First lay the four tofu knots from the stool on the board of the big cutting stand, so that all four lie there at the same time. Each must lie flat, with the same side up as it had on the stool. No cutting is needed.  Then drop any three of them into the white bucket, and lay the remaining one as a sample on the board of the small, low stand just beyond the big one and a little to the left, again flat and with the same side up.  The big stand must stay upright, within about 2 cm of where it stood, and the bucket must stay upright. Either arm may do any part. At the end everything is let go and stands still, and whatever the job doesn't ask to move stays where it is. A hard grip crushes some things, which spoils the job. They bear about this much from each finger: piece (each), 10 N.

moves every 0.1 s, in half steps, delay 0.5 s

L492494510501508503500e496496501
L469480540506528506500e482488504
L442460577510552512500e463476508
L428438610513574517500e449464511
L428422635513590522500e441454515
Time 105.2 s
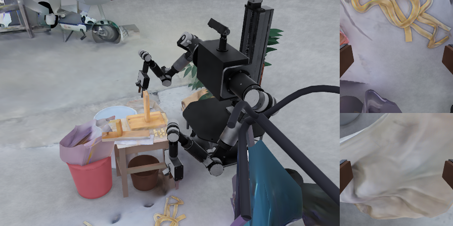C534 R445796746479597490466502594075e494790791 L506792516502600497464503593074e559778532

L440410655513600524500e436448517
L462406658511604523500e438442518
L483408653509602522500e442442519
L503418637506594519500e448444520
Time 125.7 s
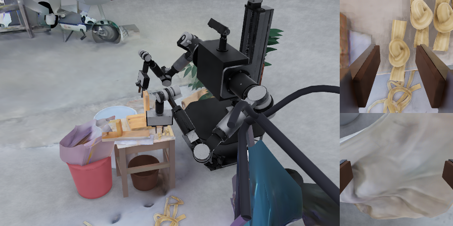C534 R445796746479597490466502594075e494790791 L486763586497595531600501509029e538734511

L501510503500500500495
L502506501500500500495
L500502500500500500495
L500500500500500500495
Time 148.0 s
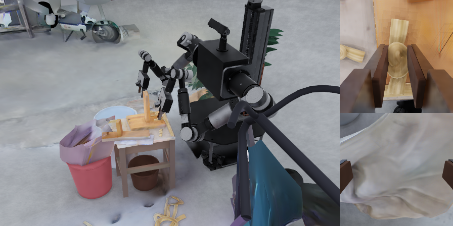C534 R445796746479597490466502594075e494790791 L484758612470595495483500598015e526750566

L500510500500490500515
L500502500500498500515e496494492
L500500500500500500505e495492490
hold
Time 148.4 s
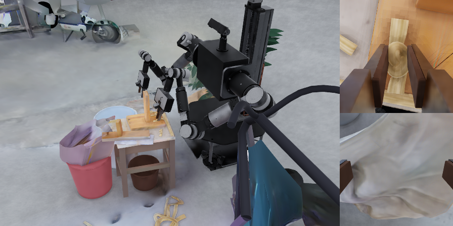C534 R445796746479597490466502594075e494790791 L483760614472595486455500589015e526750571

hold
hold
L502488501
L504478501500504500500
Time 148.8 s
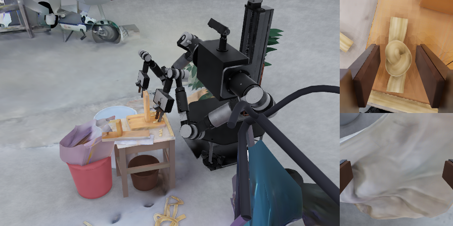C534 R445796746479597490466502594075e494790791 L483762614473595485450500586029e526750571

L505474498500514500500
L504474495500520500500
L505476491500528500500e487474459
L506478489500534500500e489474449
L505478485499536502500
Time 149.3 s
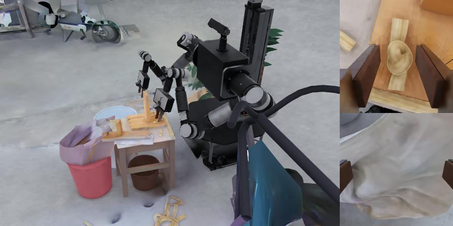C534 R445796746479597490466502594075e494790791 L483760614473595485450500587029e525749571

L505480487500536500500
L503490492500520500500
hold
hold
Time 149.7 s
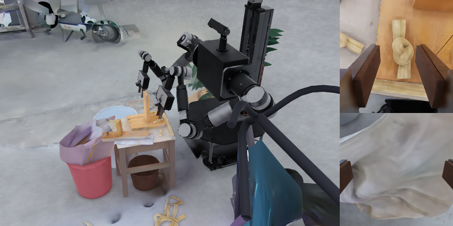C534 R445796746479597490466502594075e494790791 L484755613471595490467500594029e524745566

hold
hold
Le500498500
L501500498499504497500e500500500
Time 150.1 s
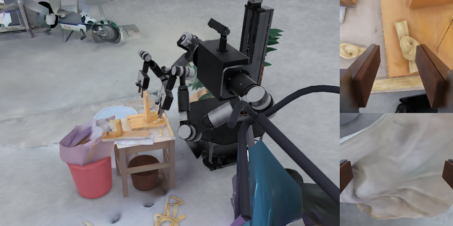C534 R445796746479597490466502594075e494790791 L485752611469595496486500599029e523743560

L499502496497510497500e501502498
L500504494497516497500e502504494
L501506492498520495500e503504491
L500506489496524492500e503504491
L500506487496528492500e503506491
L500508487496532492500e504508489
L501510485497536490500e505508487
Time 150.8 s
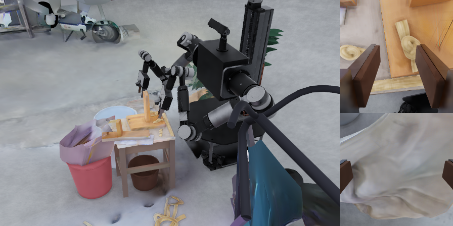C534 R445796746479597490466502594075e494790791 L485752610471596496491501600029e523743560

L501508485499536491500e505508487
L502508484499540491500e507508486
L502510484499542491500e507508486
L502510484500542494500e508510484
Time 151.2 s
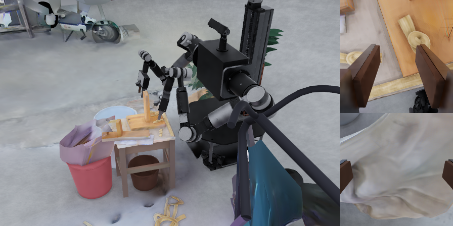C534 R445796746479597490466502594075e494790791 L485753608475597499511504599029e524744557

L502508484502544494500e508510484
L502508482504546495500e508510484
L502506482504546495500e508510484
L502506484503544497500e507508486
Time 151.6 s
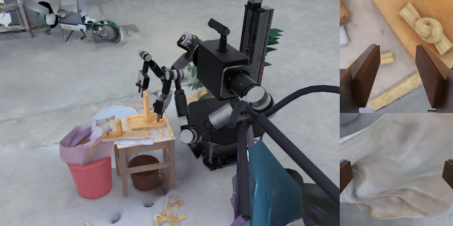C534 R445796746479597490466502594075e494790791 L485755605482598504540503592029e525746555

L502506484505544498500e507508486
L502506484507544498500e508510484
L504504484508542501500e510510484
L504504484508540501500e509510486
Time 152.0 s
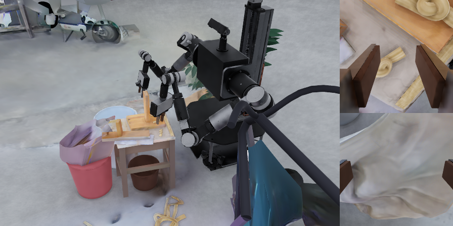C534 R445796746479597490466502594075e494790791 L486757601488599511569500572029e527748551

L503504486508538503500e507508488
L502502488508536503500e507506488
L502502488508532503500e506506489
L502502488508528503500e506506489
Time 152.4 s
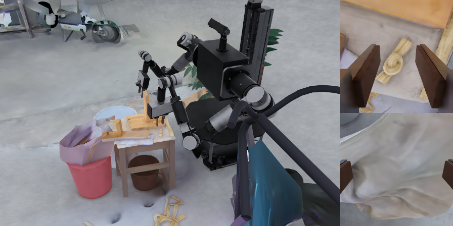C534 R445796746479597490466502594075e494790791 L486758598494598518589497545029e528750548

L502502490508526503500e505506491
L501502492505522504500e505504493
L502500494503518503500e504504495
L501500496504512501500e503502497
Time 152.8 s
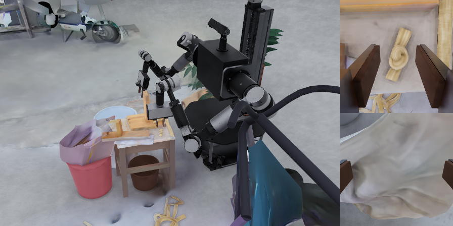C534 R445796746479597490466502594075e494790791 L487759595498597525598497518029e530751545

L501500496504506501500e503502497
Le501502498
hold
hold
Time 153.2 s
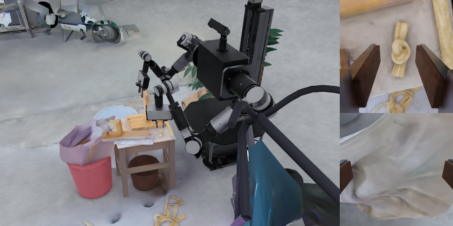C534 R445796746479597490466502594075e494790791 L487759593500596529600499501029e531752544

hold
hold
L501510503
L502520505
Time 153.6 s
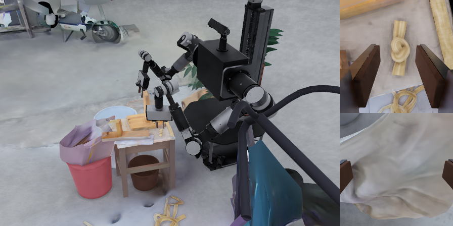C534 R445796746479597490466502594075e494790791 L487759593501595531600500496029e531753543

L502522505
L503522503498498499500
L503524503e510508484
L502522505e511508481
L502514501
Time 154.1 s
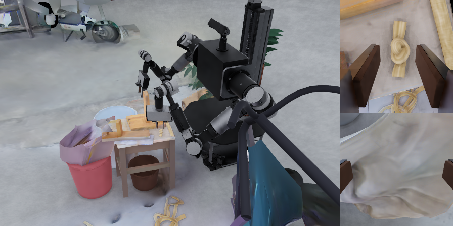C534 R445796746479597490466502594075e494790791 L487760593501595531600500496029e532754543

L501512503500500500495
L501512503500500500495
L500508500500500500495
L500502500500500500495
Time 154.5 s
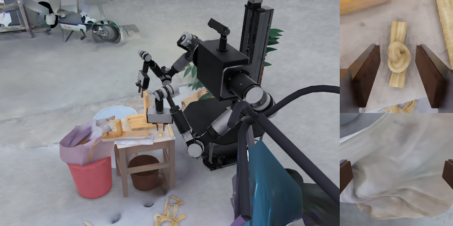C534 R445796746479597490466502594075e494790791 L488765594501595531600500496029e534756542

L500500500500500500495
L500500500500500500495
L500500500500500500495
L500500500500500500495
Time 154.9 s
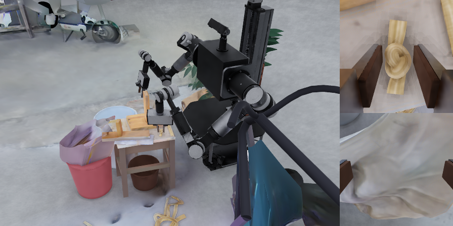C534 R445796746479597490466502594075e494790791 L488768595501595530600500497024e535757541

L500490500
L501478498
L499474497
L499474497
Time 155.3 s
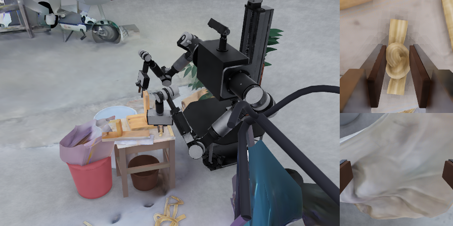C534 R445796746479597490466502594075e494790791 L488768595501595530600500497017e535757541

L499476497e490478486
L499474497e491478484
L499486497
hold
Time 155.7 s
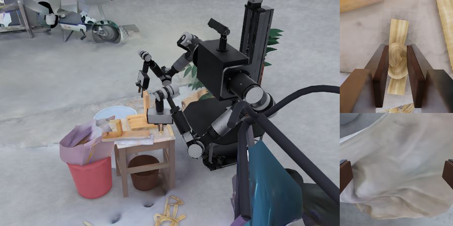C534 R445796746479597490466502594075e494790791 L488765594501595530600500496014e534756541

hold
hold
L489498502500498500500
L478496503
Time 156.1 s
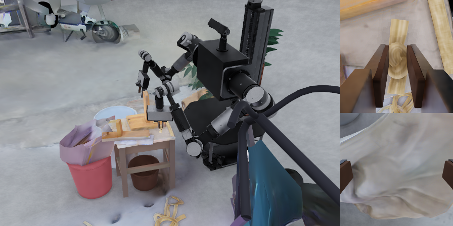C534 R445796746479597490466502594075e494790791 L488760594501595530600500496014e532752539

L475496504500498500500
L475496506500496500500
L475494504
L473494503500498500500e492478493
L473496505500496500500e493478491
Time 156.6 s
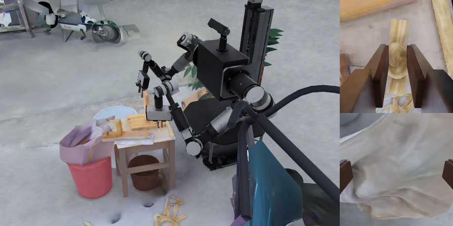C534 R445796746479597490466502594075e494790791 L486760594501595530600500497014e531751540

L473496503
L475496504500498500500
L475496504500496500500
L473496503
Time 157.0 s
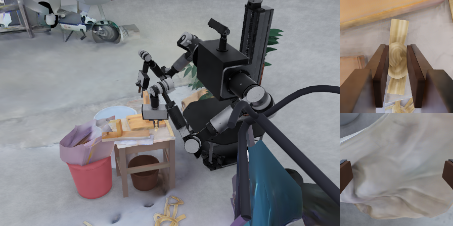C534 R445796746479597490466502594075e494790791 L481759595500595531600500499014e529748541

L473494505500498500500
L475494506500496500500
L475496504
L475496504500498500500e491478495
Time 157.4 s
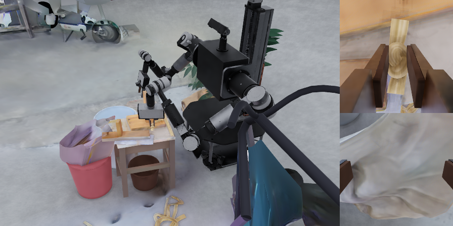C534 R445796746479597490466502594075e494790791 L475758596500595531600500502014e527744540

L475494504e491476495
L473494503499496502500
L473496505
L475498506500498500500
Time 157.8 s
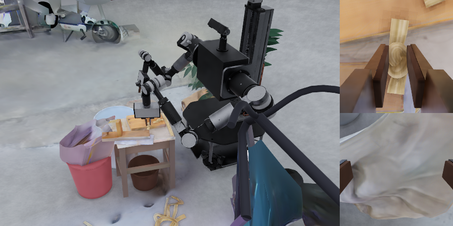C534 R445796746479597490466502594075e494790791 L469757597499595531600500505014e525740542

L476496508
L479498511500498500500
L479500516
L481500518
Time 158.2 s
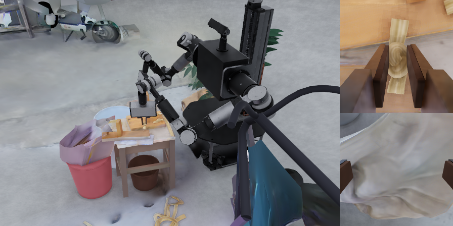C534 R445796746479597490466502594075e494790791 L464756598498595531600500507014e523736542

L482500519
L484502520
L486504522
L487506523
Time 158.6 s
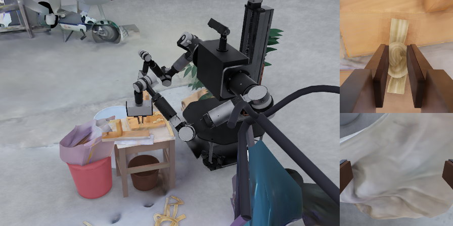C534 R445796746479597490466502594075e494790791 L458756600497595531600500508014e521732545

L488508521e494486504
L493506512e497488497
L496510505
L495516509
